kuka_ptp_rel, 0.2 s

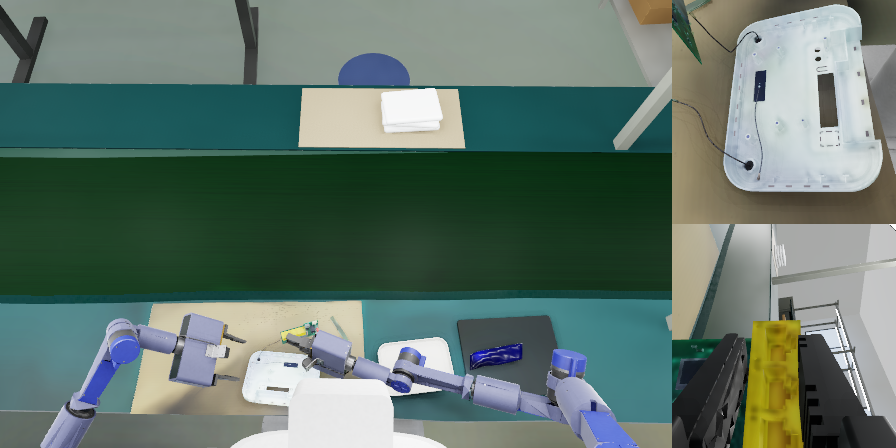R joints -50 78 7 -81 51 -14 -100, 348 126 146, 36 93 -2, 15 -4 99, 16. L joints 67 63 -68 -114 -73 86 55, 295 254 157, -5 -74 -67, -100 7 0, 82. Camera 44 -2 1351, 46 2 -89, 2 -100 -1

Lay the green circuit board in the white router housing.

R: PTP_REL {A1 0.59, A2 0.04, A3 -1.77, A4 1.04, A5 -2.71, A6 -3.29, A7 -0.36}
R: GRIP(0.0)
L: PTP_REL {A1 0.33, A2 -0.03, A3 -0.04, A4 0.15, A5 0.09, A6 -0.19, A7 0.39}
